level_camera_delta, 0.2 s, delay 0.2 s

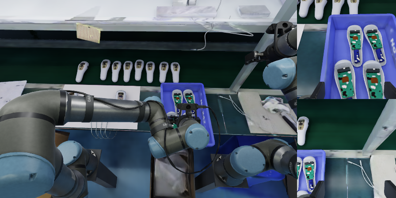R 471 538 544, 1 90 45, 100 0 -3, 87. L 147 741 384, 2 76 65, 100 0 -3, 87. Camera 953, -1 83 55, 100 2 0

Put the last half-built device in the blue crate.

L487487498500500500501
